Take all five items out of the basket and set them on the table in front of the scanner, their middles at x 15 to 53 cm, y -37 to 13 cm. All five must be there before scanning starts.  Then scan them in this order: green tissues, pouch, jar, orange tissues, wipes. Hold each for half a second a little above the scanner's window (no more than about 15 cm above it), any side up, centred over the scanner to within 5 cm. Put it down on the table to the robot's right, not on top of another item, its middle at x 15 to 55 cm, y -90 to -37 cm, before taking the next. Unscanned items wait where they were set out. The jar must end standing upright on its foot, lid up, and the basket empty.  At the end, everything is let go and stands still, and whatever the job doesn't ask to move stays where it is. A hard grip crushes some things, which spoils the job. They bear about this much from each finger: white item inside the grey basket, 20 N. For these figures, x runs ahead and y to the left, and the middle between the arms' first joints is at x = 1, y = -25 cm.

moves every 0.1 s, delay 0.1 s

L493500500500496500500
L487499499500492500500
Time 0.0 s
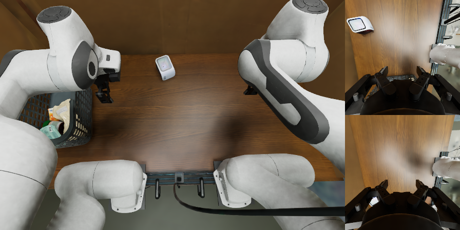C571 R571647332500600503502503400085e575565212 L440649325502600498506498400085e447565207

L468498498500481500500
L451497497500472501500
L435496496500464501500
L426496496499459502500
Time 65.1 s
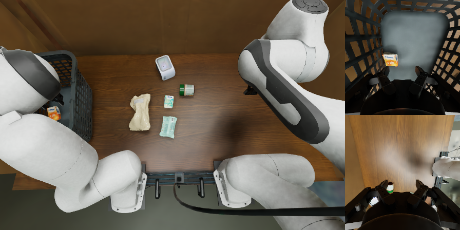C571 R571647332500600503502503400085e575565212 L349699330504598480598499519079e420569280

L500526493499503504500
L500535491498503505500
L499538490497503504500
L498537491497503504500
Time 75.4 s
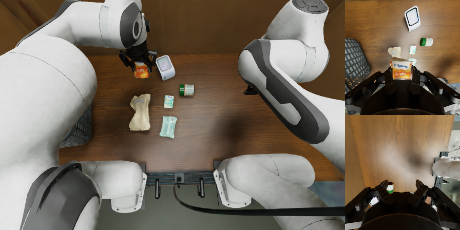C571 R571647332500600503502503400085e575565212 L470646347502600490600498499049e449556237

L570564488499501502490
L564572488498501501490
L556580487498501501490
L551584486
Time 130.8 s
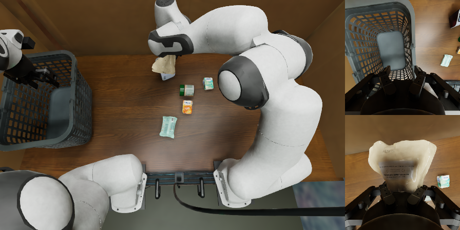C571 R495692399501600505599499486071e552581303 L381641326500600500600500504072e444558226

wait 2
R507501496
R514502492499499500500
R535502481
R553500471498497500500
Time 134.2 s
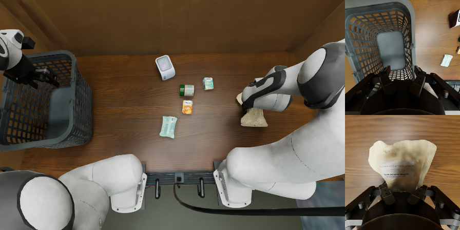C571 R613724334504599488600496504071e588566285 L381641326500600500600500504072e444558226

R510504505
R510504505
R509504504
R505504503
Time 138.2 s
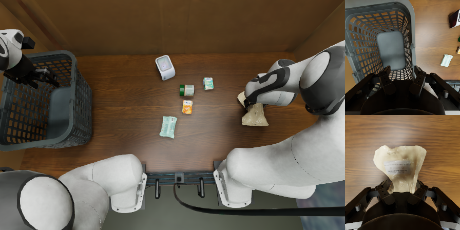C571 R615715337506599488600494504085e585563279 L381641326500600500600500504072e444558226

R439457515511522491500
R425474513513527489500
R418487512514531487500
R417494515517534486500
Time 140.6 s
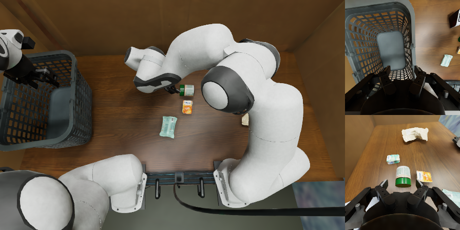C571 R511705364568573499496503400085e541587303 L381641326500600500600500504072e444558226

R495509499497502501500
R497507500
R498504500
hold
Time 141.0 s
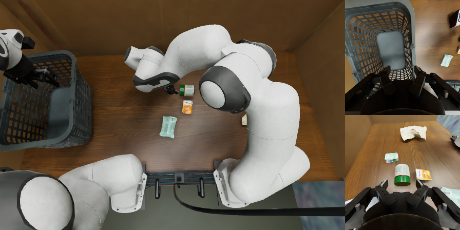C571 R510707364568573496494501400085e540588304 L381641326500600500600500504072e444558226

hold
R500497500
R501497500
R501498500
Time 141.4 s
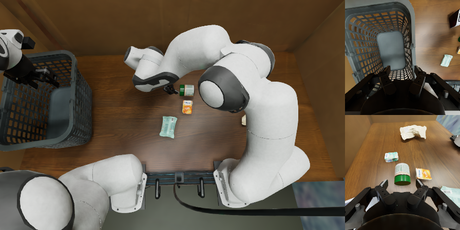C571 R510707364568573496493500400085e540589305 L381641326500600500600500504072e444558226

R501498499
R501498499
R501498499
R501498499
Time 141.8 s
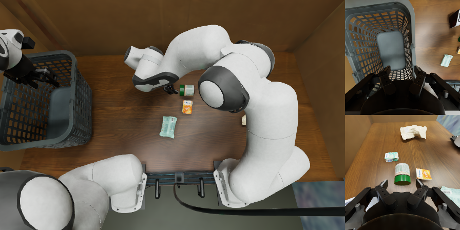C571 R510707364568573496494500400085e540589305 L381641326500600500600500504072e444558226

R501498499
R501498499
R501498499
R502498499
R502499499
R502500499
R502500498
R501501499
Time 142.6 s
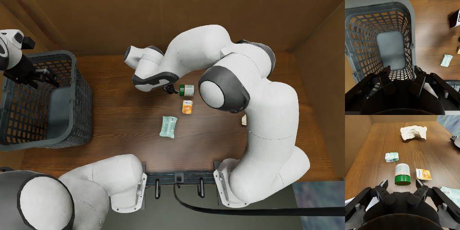C571 R510707364568573496494500400085e540589305 L381641326500600500600500504072e444558226

R501500499
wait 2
R505507500
R510513499
R519524499500499500500
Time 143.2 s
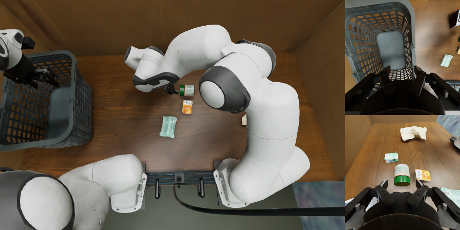C571 R511707364568573496494499400085e541589305 L381641326500600500600500504072e444558226

R525532499
R529537501
R530539504502498501500
R523534505503498501500
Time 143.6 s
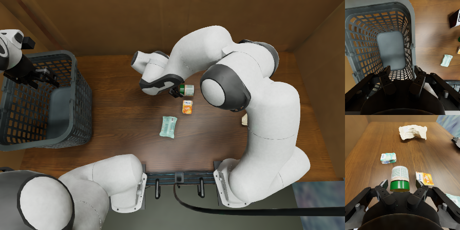C571 R518713362569572494494497400085e542589306 L381641326500600500600500504072e444558226

R516528506503499502500
R506520506504499502500
R500514507504499502500
R497511507504499501465
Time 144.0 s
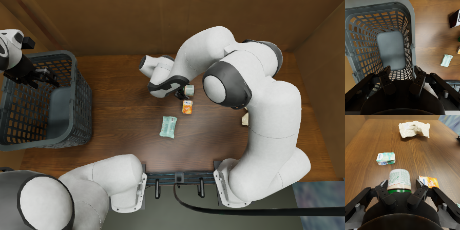C571 R525719361569572494494497400085e544589307 L381641326500600500600500504072e444558226

R496510507504499501465
R496510507504499501468
R496510507503499501478
R496509506502499501486
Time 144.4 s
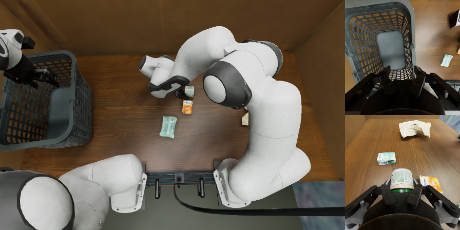C571 R524719361569573495494498400064e544589307 L381641326500600500600500504072e444558226

R496508505502499501486
R496508505502499501486
R496508505
R496508505
R496508505
R496508505
R497508505
R497508504
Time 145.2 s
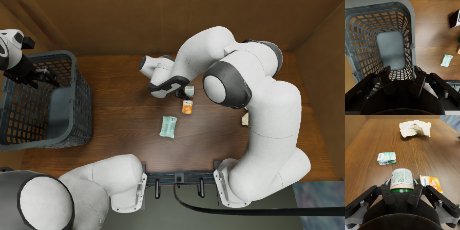C571 R524719362569573495495498400064e544589307 L381641326500600500600500504072e444558226

R497508504
R497508504
R497508504
R497508504
R497508504
R497508504
R496501505502499502490
R496493505502498503490
R493471508501497506490
R492449509500496509490
R488426514499495512490
R483412517497495515490
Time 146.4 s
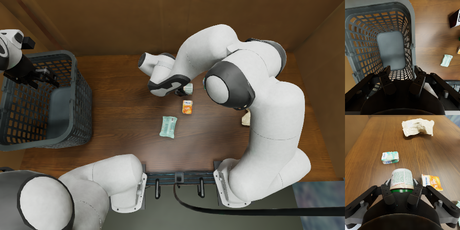C571 R522717364566575498497500400064e545587306 L381641326500600500600500504072e444558226

R476418523496492523490
R470431528495489530490
R464451534494487536490
R461467539493485538490
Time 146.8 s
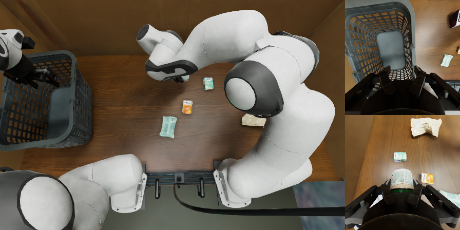C571 R512693374545589501506499400064e553576297 L381641326500600500600500504072e444558226

R458480542493485537490
R454488545493486536490
R455493541494487531490
R456496538494489527490
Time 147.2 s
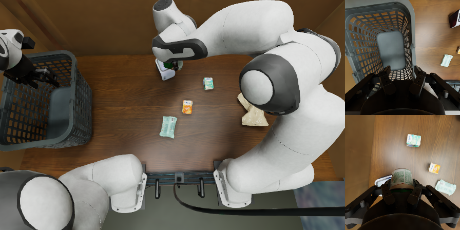C571 R502686387510600501520499402064e560574298 L381641326500600500600500504072e444558226

R464498529495492521490
R470498522496494516490
R478497514497496511490
R484495508498497507490
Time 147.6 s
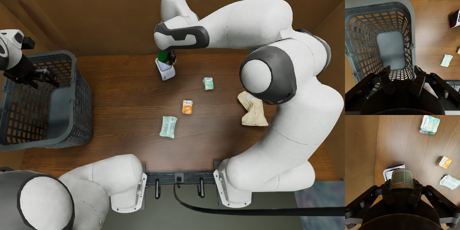C571 R495686394492600498527500404064e563579304 L381641326500600500600500504072e444558226

R488494504498497506490
R490493503498498505490
R491493503498498504490e499502502
R492493503498498504490
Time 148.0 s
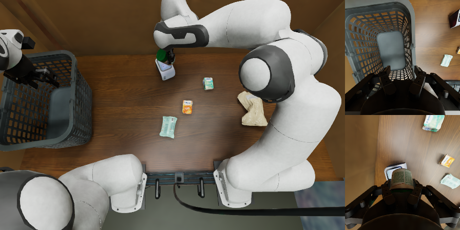C571 R493687395490599497528500404064e563580306 L381641326500600500600500504072e444558226

R494494503499499503490
R496497501
hold
hold
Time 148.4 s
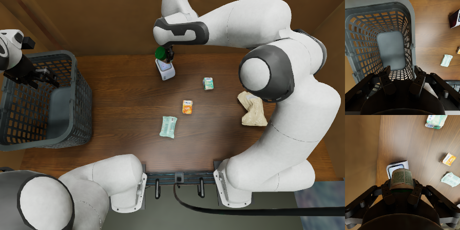C571 R491685396486599497529501404064e563581306 L381641326500600500600500504072e444558226

R500500498
hold
hold
hold
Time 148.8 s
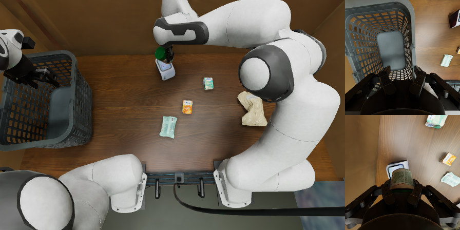C571 R491685396486599496529501404064e563581306 L381641326500600500600500504072e444558226

hold
hold
R510500498499500501490
R518501496499500503490
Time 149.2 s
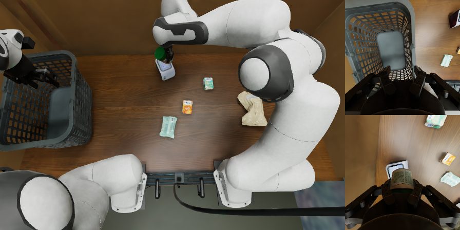C571 R491685396486599496529500404064e564581306 L381641326500600500600500504072e444558226

R543502491497500507490
R565503485497500511490
R585502479497501514490
R597501475498501516490
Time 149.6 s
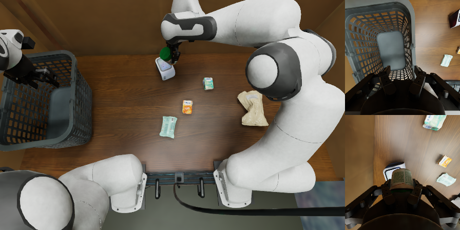C571 R500686395478597490530497405064e569579305 L381641326500600500600500504072e444558226

R600502471498501516490
R598503468499501515490
R595504466499501515490
R592504464498501514490
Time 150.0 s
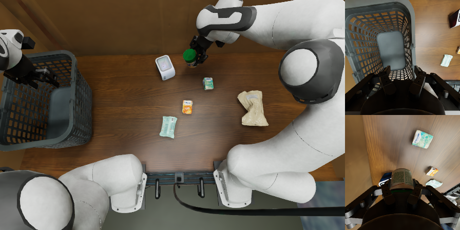C571 R529686391459590486530499405064e584574298 L381641326500600500600500504072e444558226

R590506464496500515490
R589508465495500515490
R585519468495500517490e537508494
R582530471494500518490e543520504
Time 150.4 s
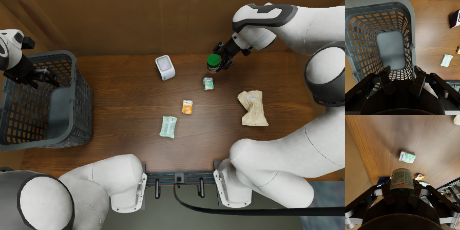C571 R557687383444581483530500405064e596573293 L381641326500600500600500504072e444558226

R569548476495501515490
R558560483496501512490
R539561489497500508490
R527558493497499506490
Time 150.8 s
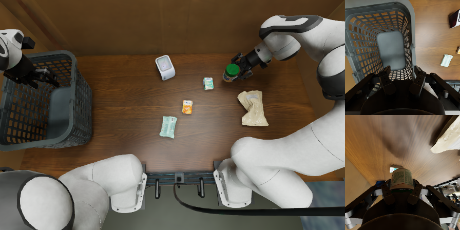C571 R580699375433572481528501404064e607579294 L381641326500600500600500504072e444558226

R515547496498499503490
R510538498
R507530499
R507526499500499497490
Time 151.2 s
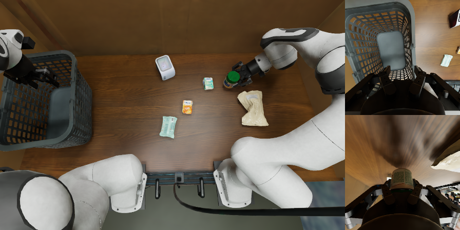C571 R583712374428566479528501404064e615588299 L381641326500600500600500504072e444558226

R507519499500499496490
R507515498500499496490
R507512498500499495521
R507511498500499495521
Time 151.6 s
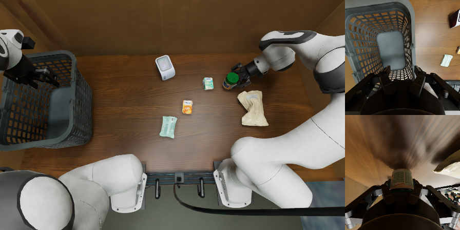C571 R583715374428566479529501404064e616591301 L381641326500600500600500504072e444558226

R507510497500499495521
R507511496500499495513
R506510496500500496500
R504508496
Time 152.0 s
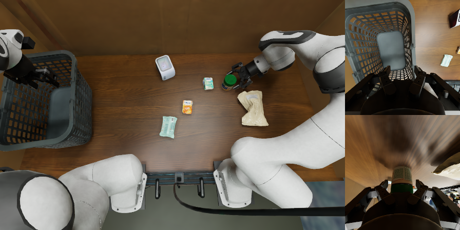C571 R584716375429567479530501405085e616591301 L381641326500600500600500504072e444558226

R501506496
R500503497
R499501498
hold
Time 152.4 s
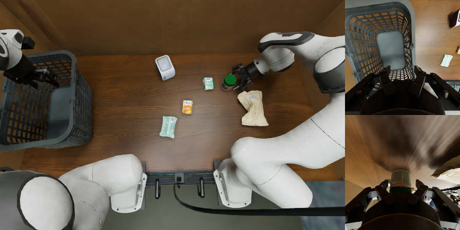C571 R585718374430569479530501404085e616591301 L381641326500600500600500504072e444558226

hold
hold
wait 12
R506492502
R513486504
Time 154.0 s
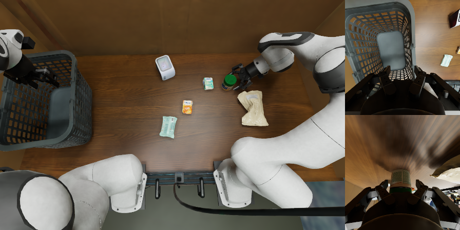C571 R585718374431569479529500404085e616591301 L381641326500600500600500504072e444558226

R522473505500500500495
R529463506499499501495
R516460498502493499500
R500463491505487497500
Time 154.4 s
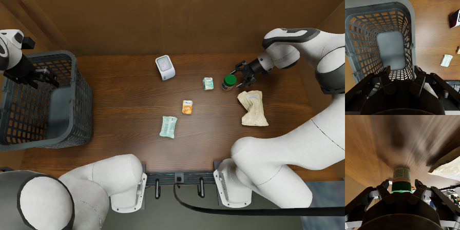C571 R590711376432570480529501404080e615588299 L381641326500600500600500504072e444558226

R469469477509478494500
R443473465512471491500
R429481455515466488500
R425488451518463485500
